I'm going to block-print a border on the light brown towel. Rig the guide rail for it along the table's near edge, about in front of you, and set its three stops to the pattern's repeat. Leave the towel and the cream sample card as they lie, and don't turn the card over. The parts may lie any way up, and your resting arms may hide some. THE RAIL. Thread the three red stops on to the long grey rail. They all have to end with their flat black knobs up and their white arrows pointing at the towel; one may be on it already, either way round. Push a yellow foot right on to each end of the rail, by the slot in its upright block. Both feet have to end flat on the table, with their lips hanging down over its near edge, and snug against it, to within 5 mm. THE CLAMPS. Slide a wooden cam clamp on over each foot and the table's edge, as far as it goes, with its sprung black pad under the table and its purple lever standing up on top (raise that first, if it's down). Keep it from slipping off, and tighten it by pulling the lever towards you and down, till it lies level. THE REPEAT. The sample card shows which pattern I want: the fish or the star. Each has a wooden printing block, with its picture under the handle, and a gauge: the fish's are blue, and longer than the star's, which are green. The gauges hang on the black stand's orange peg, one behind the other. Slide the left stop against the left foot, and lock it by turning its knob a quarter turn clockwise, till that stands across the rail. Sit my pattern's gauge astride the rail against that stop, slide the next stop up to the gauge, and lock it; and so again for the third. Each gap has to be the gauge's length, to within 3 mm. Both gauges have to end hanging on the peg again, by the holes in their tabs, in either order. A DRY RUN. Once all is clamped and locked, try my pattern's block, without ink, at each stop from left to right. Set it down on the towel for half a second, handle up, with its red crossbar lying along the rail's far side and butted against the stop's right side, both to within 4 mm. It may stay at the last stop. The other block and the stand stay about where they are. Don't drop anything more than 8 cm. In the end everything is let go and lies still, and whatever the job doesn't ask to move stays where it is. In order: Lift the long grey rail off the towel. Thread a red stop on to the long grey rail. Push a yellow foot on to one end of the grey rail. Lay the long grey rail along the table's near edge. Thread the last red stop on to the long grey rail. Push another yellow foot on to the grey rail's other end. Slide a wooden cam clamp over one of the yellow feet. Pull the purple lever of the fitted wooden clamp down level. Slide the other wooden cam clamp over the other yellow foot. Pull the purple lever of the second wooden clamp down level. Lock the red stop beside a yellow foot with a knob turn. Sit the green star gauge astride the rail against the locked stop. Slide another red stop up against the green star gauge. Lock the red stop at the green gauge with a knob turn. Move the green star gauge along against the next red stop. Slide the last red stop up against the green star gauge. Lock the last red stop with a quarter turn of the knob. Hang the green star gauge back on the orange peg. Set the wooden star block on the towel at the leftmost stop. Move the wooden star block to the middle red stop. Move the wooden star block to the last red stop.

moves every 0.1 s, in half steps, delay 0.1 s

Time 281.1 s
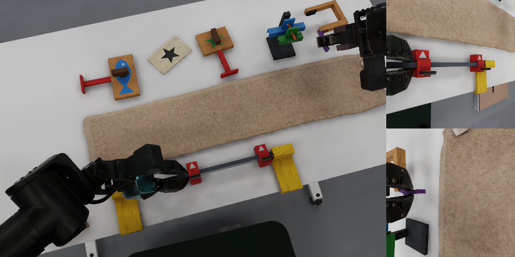C570 R587700393486587547404500472008e612595295 L497707298569570518526500403010e409626221

R499496504
R499496504
R499496502
R499496502
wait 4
R499482477500514500494
R499464451500528500494
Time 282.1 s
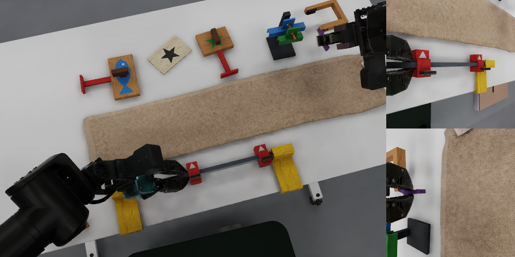C570 R587699392487587547403500474008e613595294 L497707298569570518526500403010e409626221

R492464455501522503494
R490466454501522503494
R495466446500530500494
R494476460499520502494
R493484458499520502494
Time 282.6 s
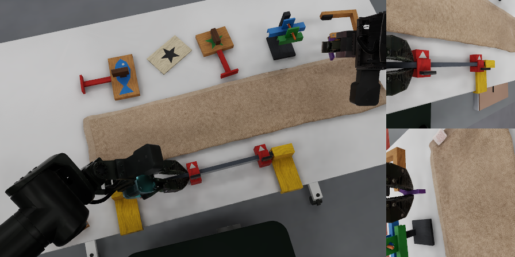C570 R587691380499587549400500498008e626591286 L497707298569570518526500403010e409626221

R500484443500532500494
R493488426497536501494
R492494423497536501494
R492498423499536502494
R493502422499536502494e516524478
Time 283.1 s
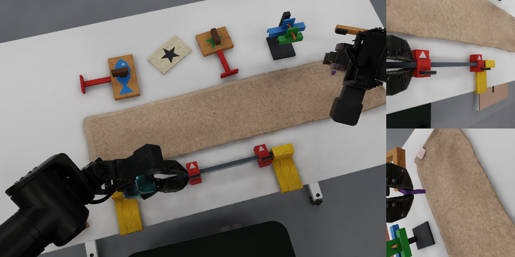C570 R587686366514587547404500528007e632592280 L497707298569570518526500403010e409626221

R494508422497538501494e508528484
R494510424497538501494
R492516423497536501494
R490520423497534501494
R491528425497534501494 L500504500500500500520
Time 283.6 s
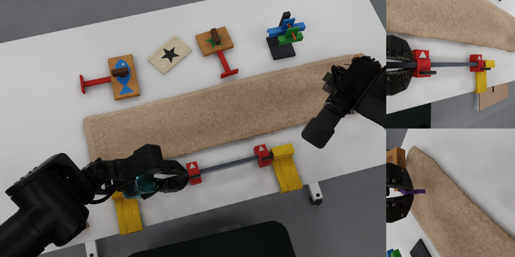C570 R587687348528587540420499560007e633598277 L497707298569570518526500403010e409626222

R493536428497532501494 L500504500500500500520
R491546432496530501494 L500504500497500501518
R494552435496528499494 L501502498498500499508
R494536460498514499494
R497534465498512499494 L487488494
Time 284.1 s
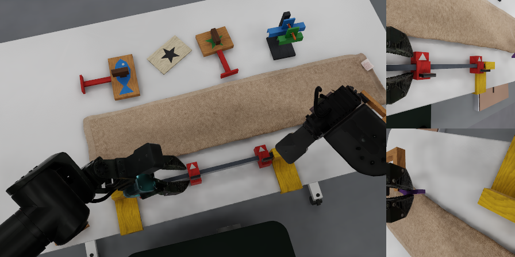C570 R586696333537588530439499579007e627606280 L497707299569570518526500403029e409626222

R500532468500516500494 L476478490
R498536463498516499494 L471474492
R500522475498510499494 L482484496
R498522487 L486484497
R501524492 L487484496
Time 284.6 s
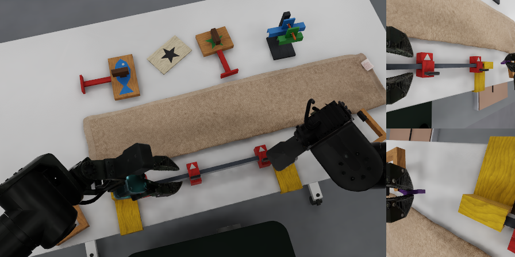C570 R586702327540588525448499585007e624611280 L492704297569570518526500403029e407623219

R501524492 L485484499
R501520492498502499494 L488488498
R501518492 L490488499
R500518494 L490488499
R500518494 L492488499
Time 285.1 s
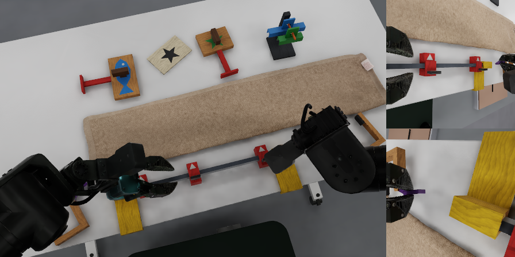C570 R586706327541588525449499586007e622614280 L489701297569570518526500403029e405621218

R500516494498502499494 L490488499
R500510494 L494492498
R499506497 L498496499
hold
hold
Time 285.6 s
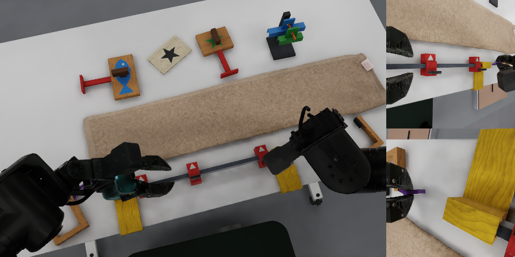C570 R586709326541588524449500586007e621615280 L488699296569570518526500403029e404619217

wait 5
R501500498500500500516
R501500498500500500516
R501500498500500500513
R500500500500500500506
hold
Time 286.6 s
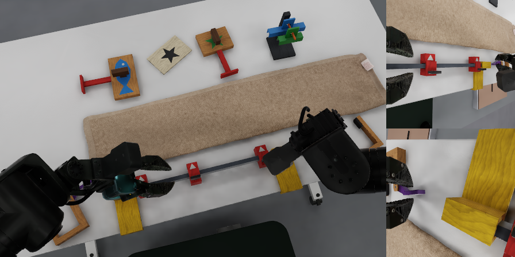C570 R586709326541588524450500586021e621615280 L488699296569570518526500403029e404619217

hold
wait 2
R491472490503504505500
R481446481503508509500
R483454488502506507500
R501480496503514516540
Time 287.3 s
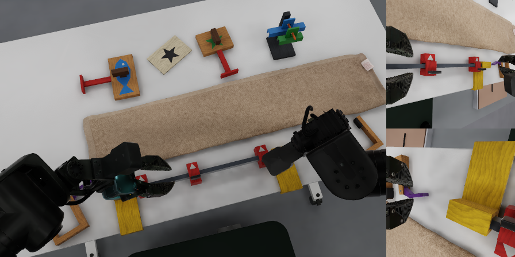C570 R584703323539589523452498588022e623613279 L488699296569570518526500403029e404619217

R518496496506524525540
R528500491508528528540
R527502488506526527540
R527500488506526527535
R528498491506528527524
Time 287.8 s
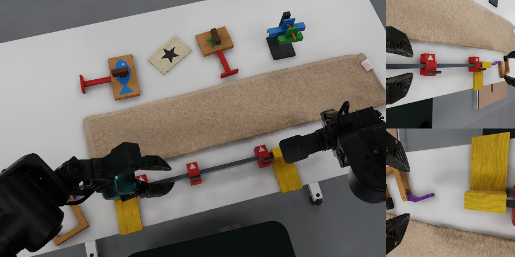C570 R588702322523595522473484595077e632610271 L488699296569570518526500403029e404619217

R527500490506528527512
R526500492506528527500
R528500492506526527500
R528498492508526528500
R530498493508528528500
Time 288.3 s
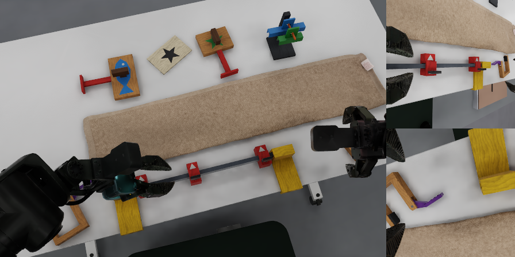C570 R594703319503597524501476597095e642603260 L488699296569570518526500403029e404619217

R530498493506528527500
R535498495506526525500
R537500496505526523500
R539502492505528523500
R537504491504528525500
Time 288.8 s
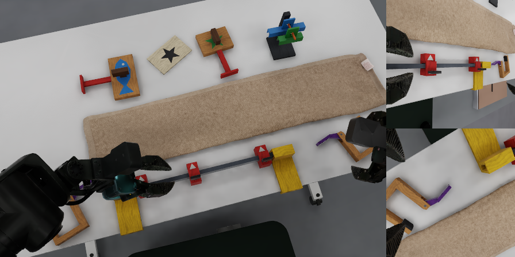C570 R599703318485594532531474592095e648585254 L488699296569570518526500403029e404619217

R540506486504526525500
R540506486504526525500
R539508484504526525500
R537508485504528525500
R537508485504528527500e500492500
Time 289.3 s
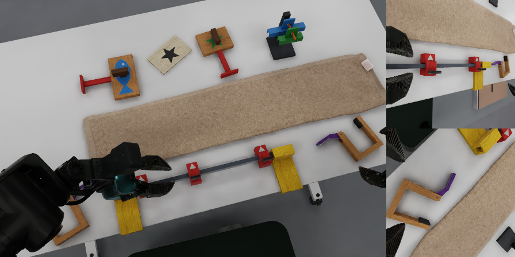C570 R605703316470586542557480580095e649574252 L488699296569570518526500403029e404619217

R536506487504526527500e500502500
R528508486500516513500
R522508486501514511500
R514502496505516516500
R523508489503516516500
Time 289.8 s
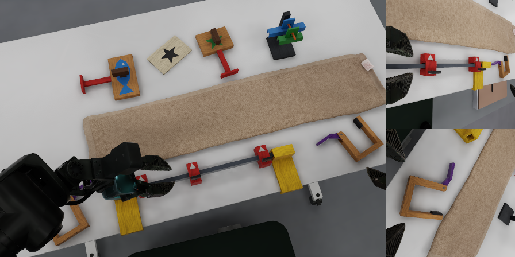C570 R610704315463578551573489568095e649574251 L488699296569570518526500403029e404619217

R513506492501510509500
R511504493499510508500
R509500497502512513500
R515504492503514516500
R516506491502512513500
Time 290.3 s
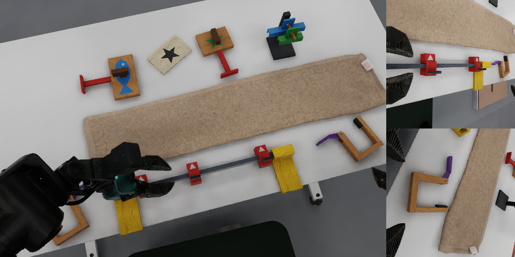C570 R613704314461572558581497559095e650577250 L488699296569570518526500403029e404619217

R509506492500506506500
R503504497
hold
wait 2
R487516513500504500500
R475534525501506498500
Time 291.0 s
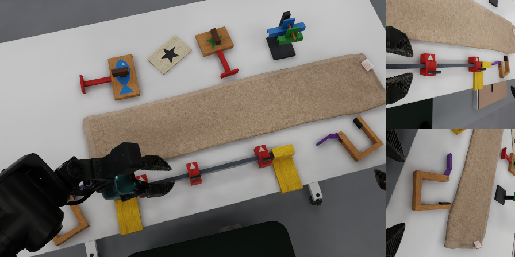C570 R615706313461570559583500555095e650581249 L488699296569570518526500403029e404619217

R467536535
R473530537
R487518527
R492506516
R497500508500500500460
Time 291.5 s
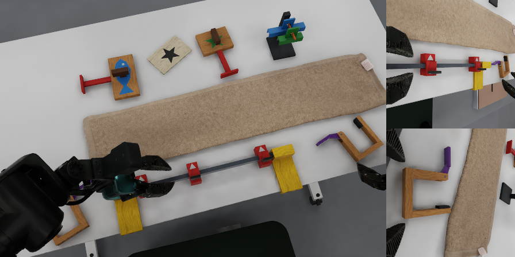C570 R609713318462570560585500553095e650589249 L488699296569570518526500403029e404619217

R496500505500500500460
R499498504500500500460
R499498504500500500460
R499498504500500500460
R499498504502500501460
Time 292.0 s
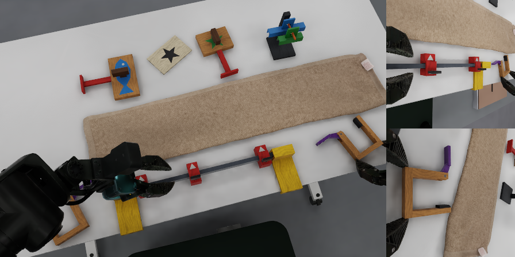C570 R609713319463571560585499553081e650589249 L488699296569570518526500403029e404619217

R497470495499500504490
R494442487498502506490
R497426484498502506490
R499458485
R492474468494500511490
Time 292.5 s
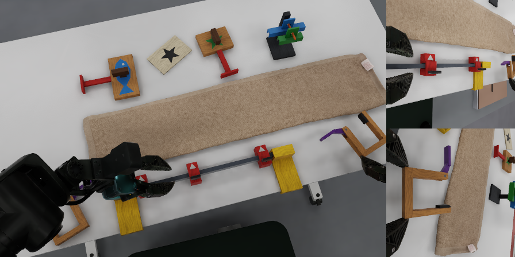C570 R608703318461569560585503552081e650580250 L488699296569570518526500403029e404619217

R482476446490502522490
R484474434487504525490
R485476432487504525490
R480476434487504527490
R476480433486506529490
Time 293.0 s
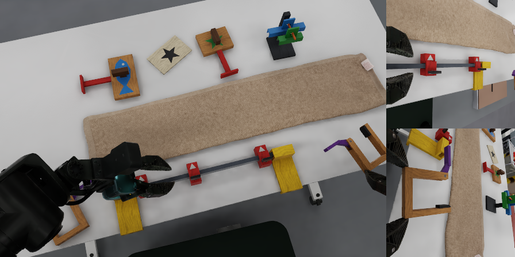C570 R603696305448564556583525550081e650574249 L488699296569570518526500403029e404619217

R473482436485506531490
R468486437483506532490
R470490450486504529490 L523482508500500500471
R474494459489504526490 L547466516501500498471
R478496465490504522490 L564454522504500495479
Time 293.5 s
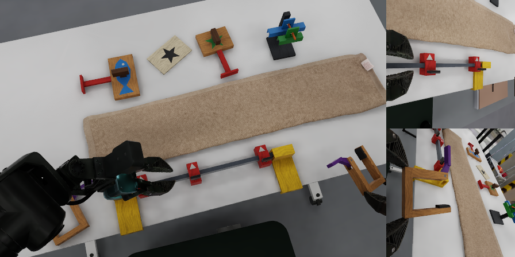C570 R595691291433554551574552542081e650575248 L490697297568571518526499403012e404620218

R472498459487504527490 L564460522504500495500
R465496454485506533490 L565466520504500495500
R463502454484506535490 L569472521503500492500
R463506454484506535490 L571476522502500494500
R461510459484506535490 L570484524502500494500
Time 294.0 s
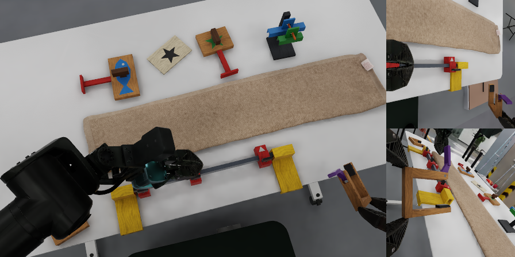C570 R586690281422540549558575531081e651582247 L506689301572567519526500404000e409624225

R461514459484504535490 L572486524504502495500
R461520464484504535490 L571492522502500494500
R461524466484506535490 L573494522502500494500e548536527
R458536473484506535490 L573500520502500494500e552538526
R457548477485504533490 L574500518502500494500
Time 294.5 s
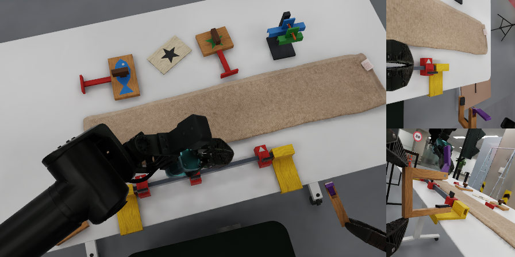C570 R577693273415522548535592519081e650596244 L522686307574564521526501403000e418630233

R461556491489504528490 L571504520502500494500
R465560499492504525490 L571508520502500494500
R470558502492504523490 L565512520
R475550504494504517490e464570475 L556512515501500496500
R482540504496502513490e469554479 L544510513
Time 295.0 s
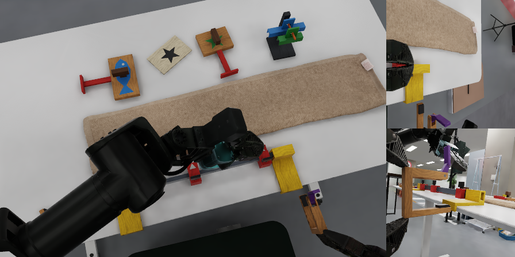C570 R567707269413505550509599506081e642619239 L540688312577560522526501403000e431636240

R491522501497502508490 L525508506
R492520499498502506490 L521508505
R491518501498502506490 L521510507501498498500
R489520501497500508490 L523508506e522512499
R493516502498500506490 L518508502
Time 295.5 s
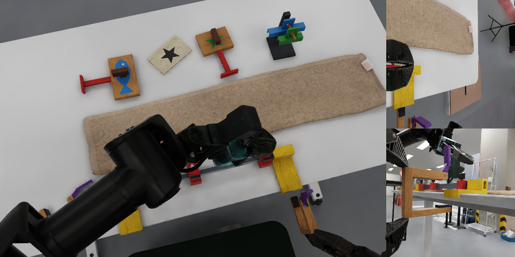C570 R564713269414499551501600504081e636628237 L547689314578558523527502404000e436638242

R495514503499502504490 L516506501
R494512500499502504490 L513506504
R492514499498500506490 L515506505501500498500
R493514502 L516506503
R496510501 L511508499
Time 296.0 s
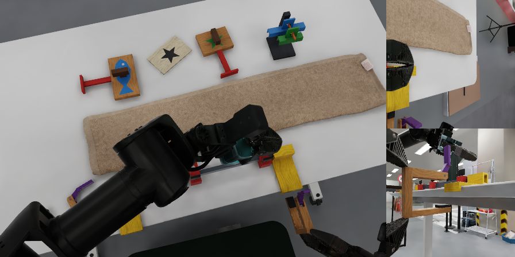C570 R562716270414496552497600502081e632633236 L550690316579557523527502404000e440639243

L507506498
L503504499
hold
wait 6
R499496504496500499490
R497492509494500498490
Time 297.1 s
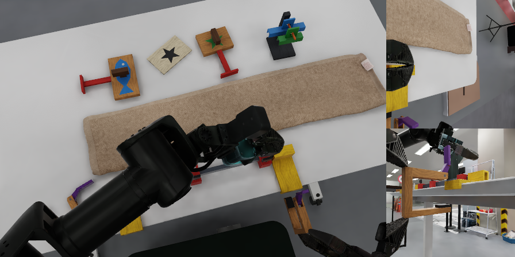C570 R562717270414497552497600502081e631634236 L551691315579557523527502404000e441640243

R499492510495498496490
R499496510
R498496512
R496498511
R497500514
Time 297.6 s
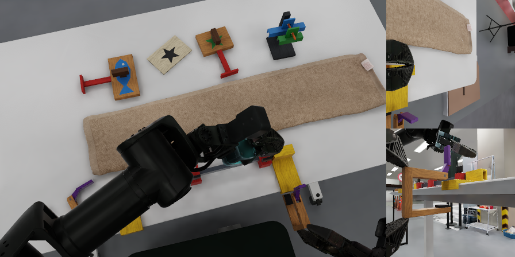C570 R561716272414499551499600499081e633631238 L551691315579557523527502404000e441640243

R499500515
R499500515
R497500514
R499500516
R499500516
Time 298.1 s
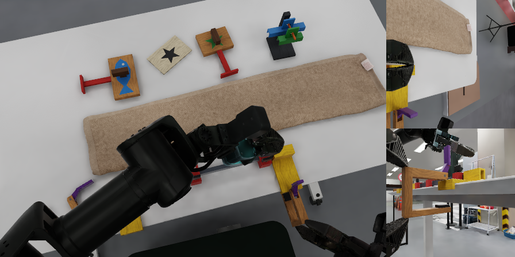C570 R560716274414499551499600499081e633632239 L551691315579557523527502404000e441640243

R499500516
R498500518
R497500514
R499500516
R499500516
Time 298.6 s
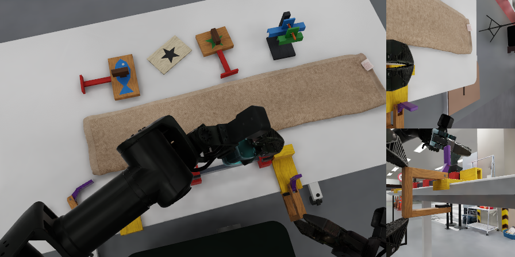C570 R559716278414499551499600499081e633632240 L551691315579557523527502404000e441640243

R499500516
R497500514
R497500516
R497500516
R497500516
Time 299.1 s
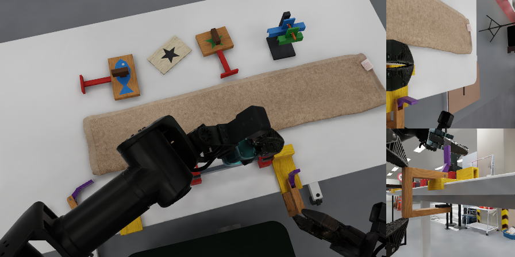C570 R559716281414500551499600499081e632632241 L551691315579557523527502404000e441640243

R497500516
R497500516
R497500516
R497500516
R497500514
